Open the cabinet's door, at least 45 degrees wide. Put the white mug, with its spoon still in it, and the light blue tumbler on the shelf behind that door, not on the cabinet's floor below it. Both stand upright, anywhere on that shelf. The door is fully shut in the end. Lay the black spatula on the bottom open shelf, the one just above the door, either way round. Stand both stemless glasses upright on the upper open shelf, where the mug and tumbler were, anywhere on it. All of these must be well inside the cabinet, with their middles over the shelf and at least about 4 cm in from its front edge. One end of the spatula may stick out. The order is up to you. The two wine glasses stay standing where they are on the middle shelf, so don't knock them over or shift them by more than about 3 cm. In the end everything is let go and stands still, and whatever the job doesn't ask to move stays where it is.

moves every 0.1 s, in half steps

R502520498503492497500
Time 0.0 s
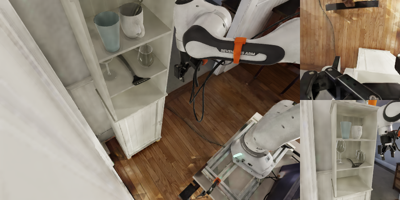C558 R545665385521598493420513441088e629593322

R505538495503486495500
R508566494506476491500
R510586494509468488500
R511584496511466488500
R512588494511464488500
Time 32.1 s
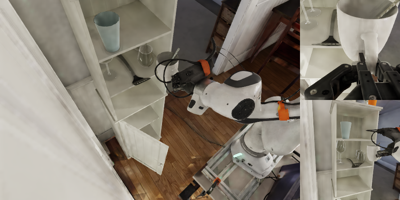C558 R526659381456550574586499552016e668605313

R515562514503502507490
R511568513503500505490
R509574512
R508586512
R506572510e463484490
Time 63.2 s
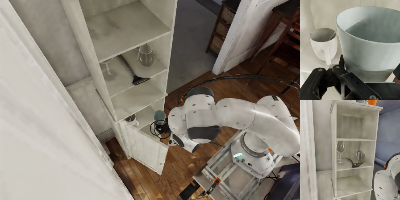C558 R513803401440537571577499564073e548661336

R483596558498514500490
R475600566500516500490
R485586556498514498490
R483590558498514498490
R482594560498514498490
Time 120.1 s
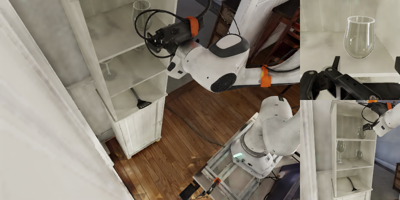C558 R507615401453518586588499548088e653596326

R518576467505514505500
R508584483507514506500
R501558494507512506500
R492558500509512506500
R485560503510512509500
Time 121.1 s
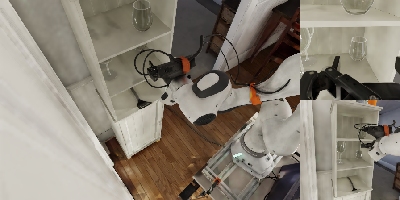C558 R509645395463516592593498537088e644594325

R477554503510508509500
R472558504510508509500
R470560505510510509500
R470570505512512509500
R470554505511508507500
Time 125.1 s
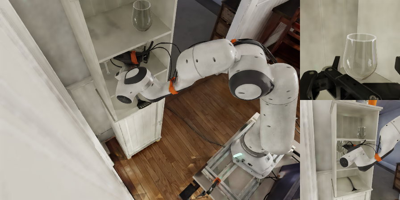C558 R483671446512504599599500488088e577614352

hold
hold
hold
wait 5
R503496521
R505496542
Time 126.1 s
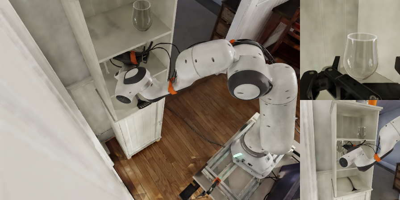C558 R483671447513504599599500487088e577614352

R507496569
R507496594500496498500
R501500601
R497502594
R491504566
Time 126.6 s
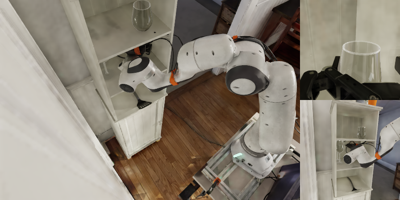C558 R487670462514504599599500486088e578615357

R487506548
R483504539
R482504527
R485502529
R485502529
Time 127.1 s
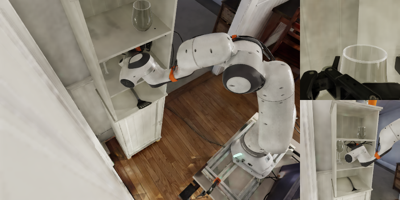C558 R487670467514504599599500486088e577617359

R485502527
R487504522
R486504515
R486504509
R484502507
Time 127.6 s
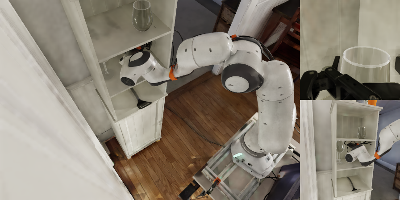C558 R487670470513504599599500487088e577618360

R484502507
R488502506
R491502504500498500460
R494500501500500500460
R497498497500500500460
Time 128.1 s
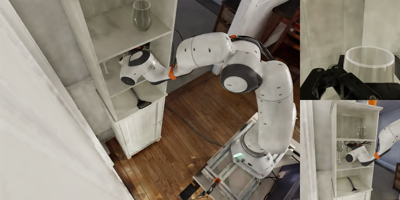C558 R485671471511504599599499489075e577618361

R497500495500500500460
R501500496500500500460
R502500498500500500460
R504500499
R504500499
R504500499
R504500499
R505492497
R503484497
R503478495
R504472493
R504472493
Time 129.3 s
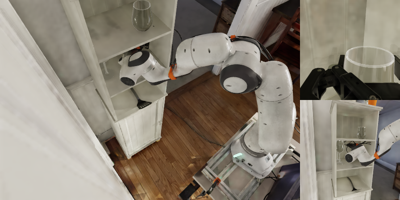C558 R484670470511503599599499489075e576618360

R504474493
R506478493
R505480495
R505482495
R505482495
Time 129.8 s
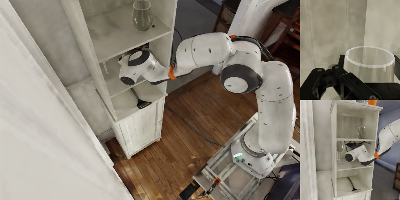C558 R484669470511503599599499489075e577618360

R505484495
R505490495
R505498495
R503504495
R503506497
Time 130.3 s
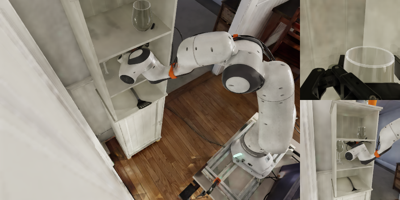C558 R485666470511504599599500489075e577617359

R503506497
R502504498
hold
hold
hold
hold
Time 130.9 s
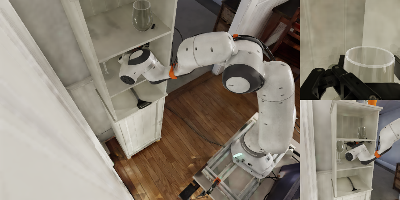C558 R485667470511504599599499489075e578616359

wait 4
R499502479500498502490
R498502456500494502490
R496500429500490502490
R496496409502488502490
R498494401502488500490
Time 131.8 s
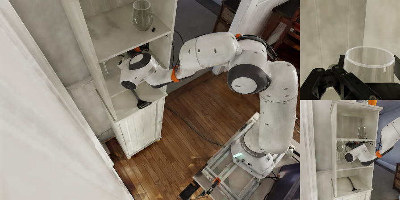C558 R483668460506506600600499494075e580613356

R503492396504488501490
R509490397504486501490
R515490399504486501490
R516488430506490501490
R526486432506490501490
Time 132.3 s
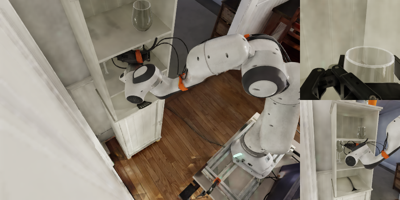C558 R483669442498507600600499502075e586607349

R531486429506488501490
R535486418506486501490
R527486436505488503490
R530482431505486503490
R535482430507486504490
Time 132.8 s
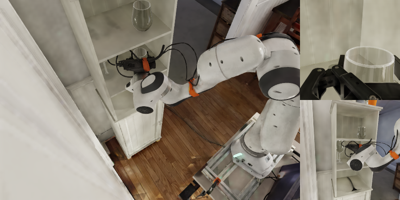C558 R488669430491507599600499509075e593601344

R537482420505482503490
R528484439505486503490
R530482433505484503490
R530482431505484503490
R533484419503482503490
